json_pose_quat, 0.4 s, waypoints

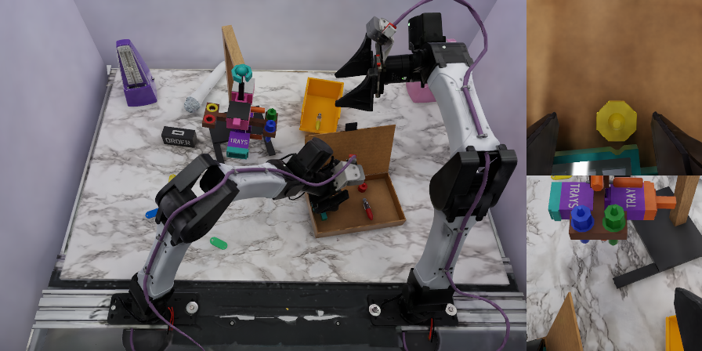R 423 -120 301, 8 98 -21, 99 -9 -5, 84. L 278 -140 34, 9 -77 -62, -99 -12 0, 52. Camera -175 60 936, 50 -1 -87, 0 -100 1
{"right": {"position": [0.423, -0.120, 0.301], "rotation": [0.439, -0.585, -0.511, -0.452], "gripper": 0.084}, "left": {"position": [0.278, -0.140, 0.034], "rotation": [0.287, 0.675, -0.598, 0.324], "gripper": 0.052}}

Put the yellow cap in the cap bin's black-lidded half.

{"right": {"rotation": [0.438, -0.586, -0.511, -0.451]}, "left": {"position": [0.275, -0.142, 0.025], "rotation": [0.290, 0.668, -0.606, 0.319]}}
